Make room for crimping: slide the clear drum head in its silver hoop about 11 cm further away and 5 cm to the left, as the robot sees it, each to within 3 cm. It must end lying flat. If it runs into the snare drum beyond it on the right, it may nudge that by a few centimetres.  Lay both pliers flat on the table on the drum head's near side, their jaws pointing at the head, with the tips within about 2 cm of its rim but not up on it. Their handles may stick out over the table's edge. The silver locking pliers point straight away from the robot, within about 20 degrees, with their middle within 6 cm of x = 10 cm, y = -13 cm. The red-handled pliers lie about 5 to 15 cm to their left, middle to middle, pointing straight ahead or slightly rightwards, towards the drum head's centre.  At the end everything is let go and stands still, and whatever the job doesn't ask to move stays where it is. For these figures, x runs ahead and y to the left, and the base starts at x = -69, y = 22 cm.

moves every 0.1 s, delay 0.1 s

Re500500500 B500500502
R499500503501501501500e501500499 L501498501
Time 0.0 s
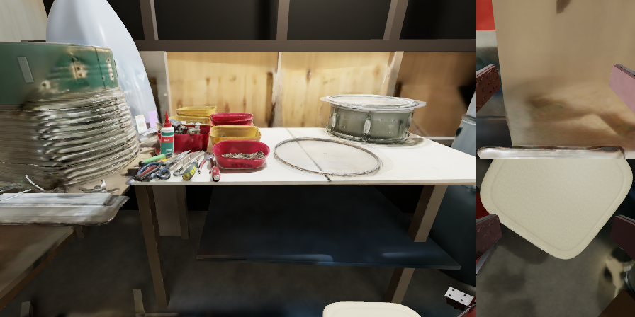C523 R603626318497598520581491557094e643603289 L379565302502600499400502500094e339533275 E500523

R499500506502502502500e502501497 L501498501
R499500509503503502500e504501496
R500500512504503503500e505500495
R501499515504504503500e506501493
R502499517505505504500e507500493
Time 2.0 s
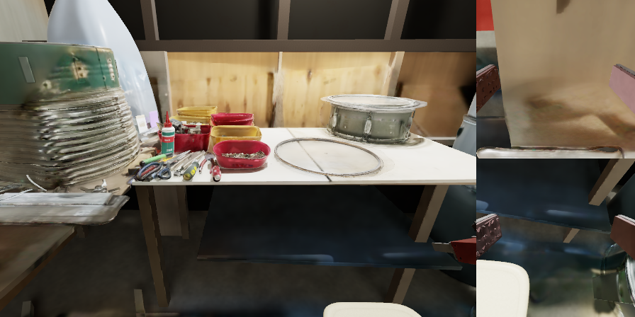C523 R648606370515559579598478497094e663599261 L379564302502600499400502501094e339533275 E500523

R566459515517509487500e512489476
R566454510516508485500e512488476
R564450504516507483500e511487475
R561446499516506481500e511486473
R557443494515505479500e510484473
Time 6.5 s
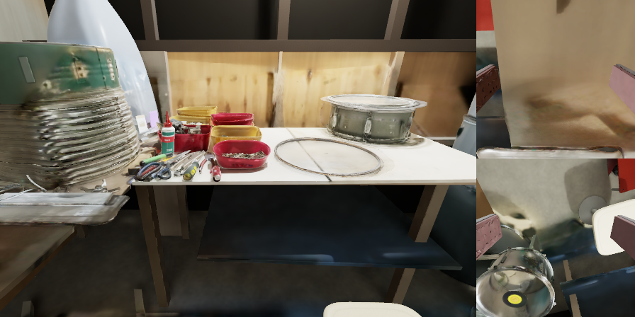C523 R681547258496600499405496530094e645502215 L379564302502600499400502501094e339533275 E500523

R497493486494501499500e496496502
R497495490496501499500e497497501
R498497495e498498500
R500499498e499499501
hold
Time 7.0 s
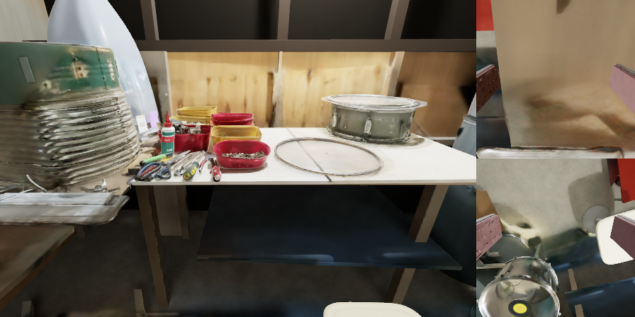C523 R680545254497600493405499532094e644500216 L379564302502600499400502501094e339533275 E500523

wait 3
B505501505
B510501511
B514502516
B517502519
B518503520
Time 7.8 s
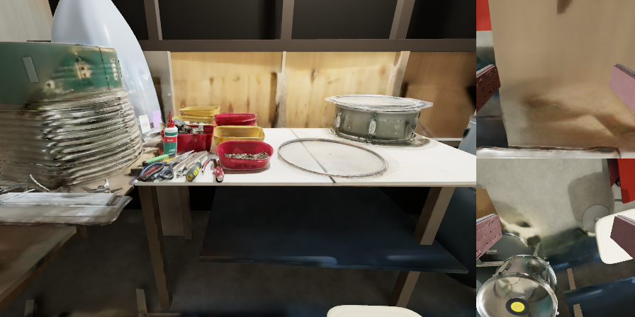C523 R679544259497600493405499530094e643499221 L377563304502600499400502500094e337532276 E500523

B518503520
B518503520
B518503520
B518503521
B518503521
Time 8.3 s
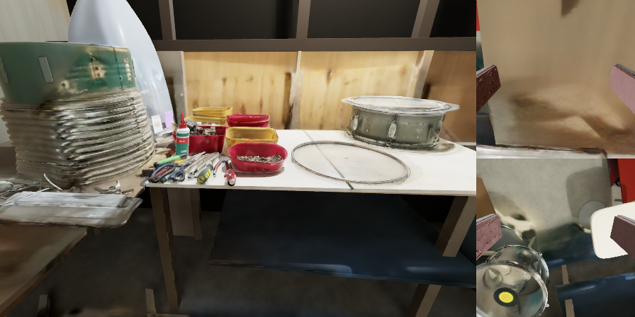C522 R681546258497600493405499531094e645502220 L380566304502600499400502500094e340535276 E500523

B518503521
B518503521
B518503520
B518503520
B518503520
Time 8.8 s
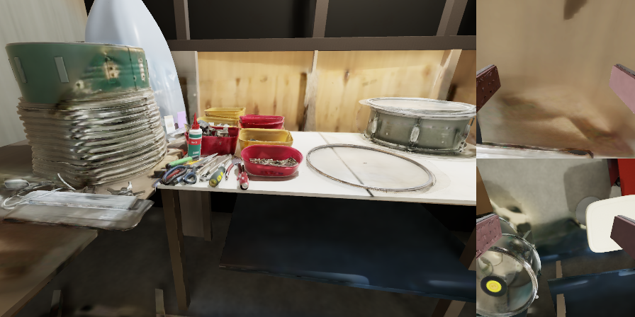C522 R684542257497600493405499531094e648498219 L383562304502600499400502500094e343531276 E500523

B518503521
B518503521
B518503521
B518502521
B518502521
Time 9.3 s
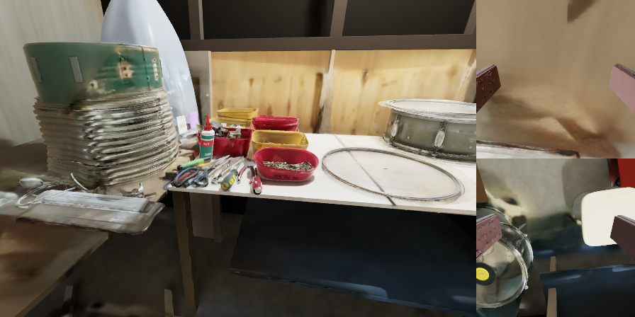C522 R680543259497600493405499530094e645498220 L379563302502600499400502499094e339531274 E500523

B518502520
B518503520
B518503520
B518503520
B518503521
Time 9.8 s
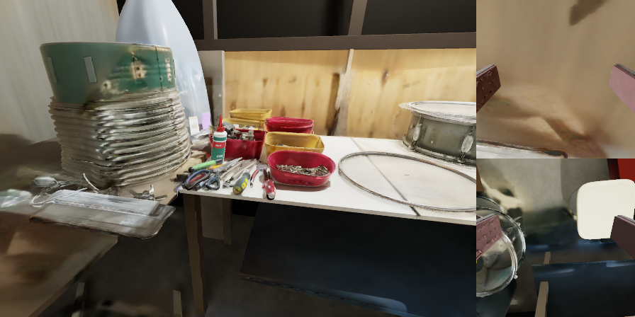C522 R680542256497600493405499532094e644498218 L379562305502600499400502501094e339531277 E500523

B518503521
B518503521
B518503521
B518502520
B518502520
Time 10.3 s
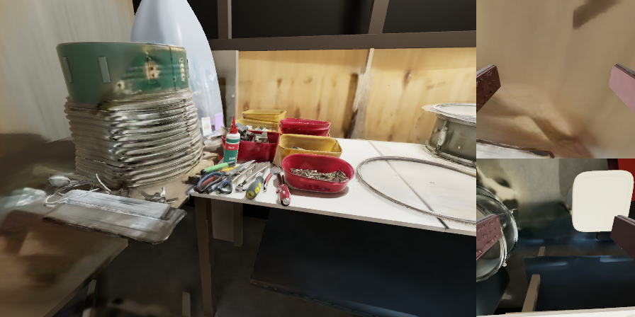C522 R680544257497600493405499531094e643500219 L379564305502600499400502501094e338533278 E500523

B518502520
B518503521
B518503521
B518503521
B518503521
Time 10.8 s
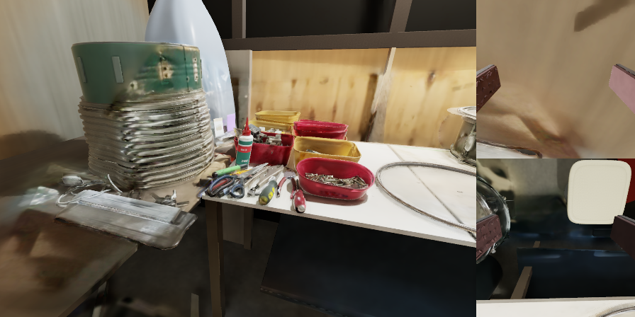C522 R679545254497600493405499532094e642501216 L378565304502600499400502501094e338534277 E500523

B518503520
B518502520
B518502520
B518502520
B518503521
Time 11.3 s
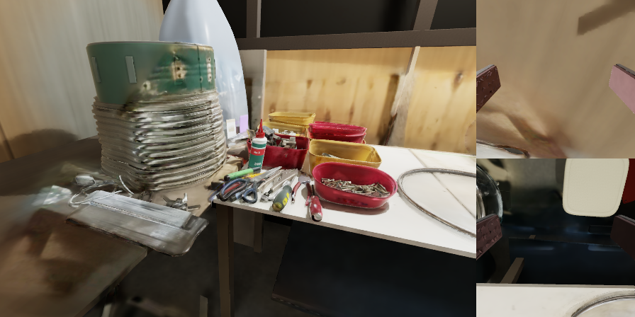C522 R680545257497600493405499532094e643500219 L379564306502600499400502501094e339533279 E500523

B518503521
B519503521
B519502521
B519502521
B518502520
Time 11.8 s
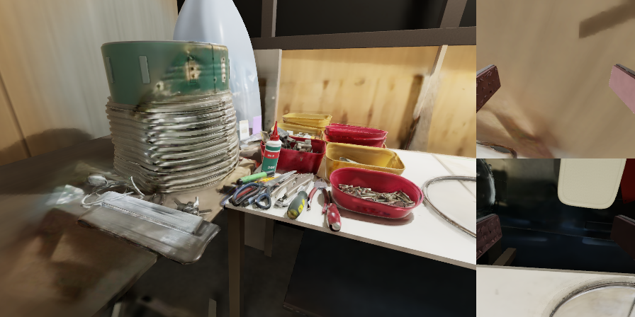C522 R681544258497600493405499530094e645499219 L379564302502600499400502499094e339532274 E500523

B518503520
B518503520
B518503520
B518502521
B518502521
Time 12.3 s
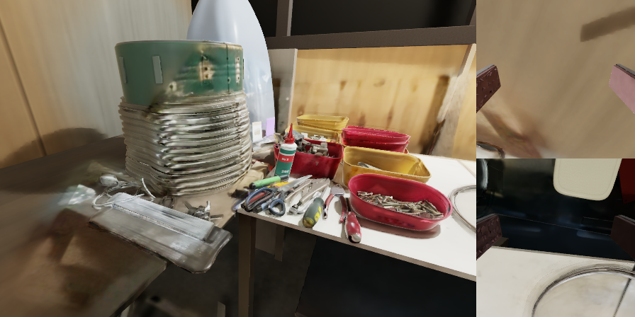C522 R681544253497600493405499532094e645499215 L380563303502600499400502501094e340532275 E500523

B518502521
B518502521
B518503521
B518503521
B518503520
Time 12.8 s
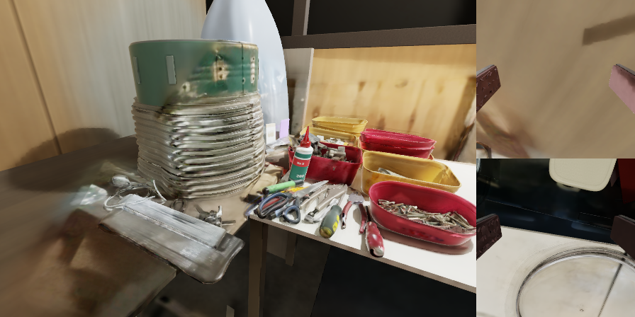C523 R681544255497600493405499532094e644500217 L380564305502600499400502501094e340533278 E500523

B518502520
B518502520
B518502521
B519502521
B519502521
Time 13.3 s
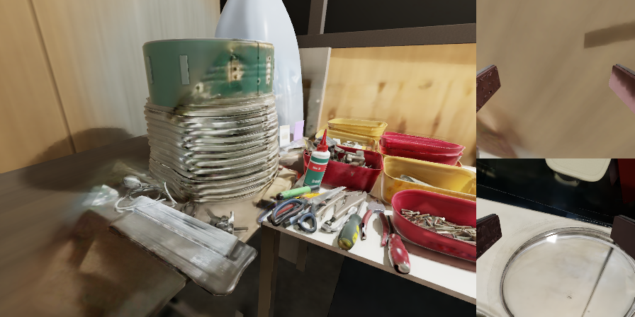C523 R680545261497600493404499529094e645501222 L378565302502600499400502499094e339534274 E500523

B519502521
B518502520
B513502515
B508501509
hold
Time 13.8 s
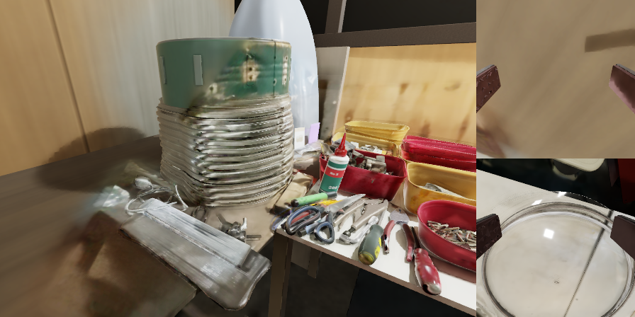C522 R679544251497600493406499533094e642499213 L379563305502600499400502503094e338532279 E500523

hold
hold
hold
E228559
E228559
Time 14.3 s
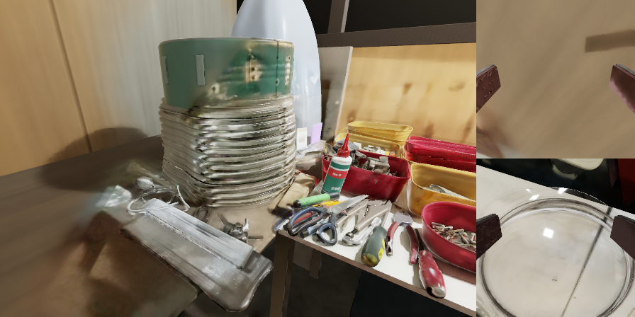C522 R680545254497600493405499531094e644500217 L379564303502600499400502501094e339533275 E489525

E269525
E340501
E411500
E474500
hold
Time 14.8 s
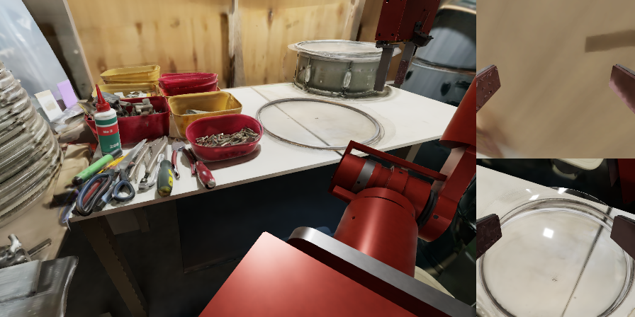C534 R590542392504600493419499442094e600497340 L373562178502600501440502420094e371530130 E446534

hold
R502501499e502501497
R508504497502499501500e510504491
R515509495505499502500e521510482
R520514492507499504500e530517475
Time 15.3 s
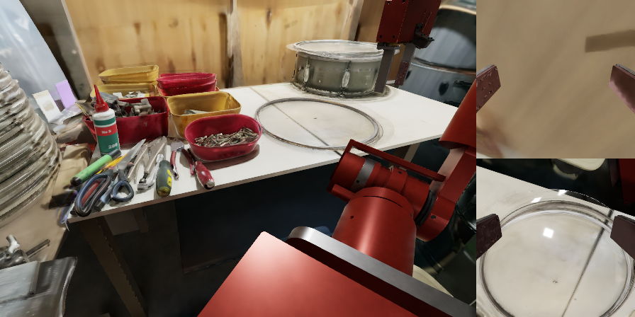C534 R592544392503600496420500441094e604501337 L374562178502600501441502419094e372530129 E446534

R522521491508499505500e536524470
R522528491509498506500e538532468
R520534491509497507500e538539468
R515538492509497508500e535544470
R509539493508497508500e531546473
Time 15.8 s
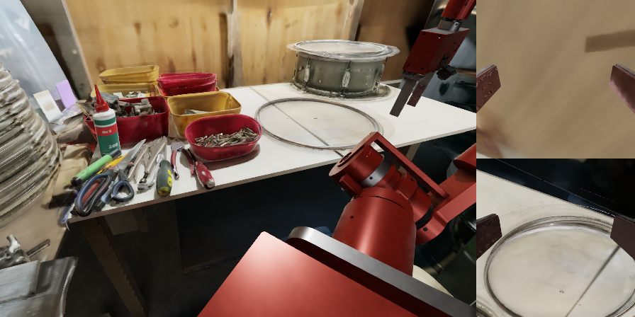C534 R603559387492599511422501437094e621516323 L374562178502600501441502420094e372530129 E446534

R504538495507497507500e525546478
R499534497506497506500e519541483
R497526498505497505500e513533487
R497515499503498504500e507520492
R499506500e503508497
